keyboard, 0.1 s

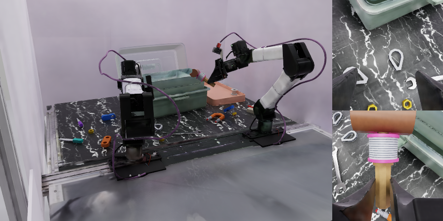R 214 380 1362, -92 36 15, 23 19 95, 19. L -106 416 1180, 15 41 90, 97 -22 -7, 81. Camera 583, 0 37 93, 100 0 0

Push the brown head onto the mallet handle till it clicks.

R> a5 r13 w19 k1 e4 l3 x19 L> a23 r1 s10 k1 q8 j1 x1
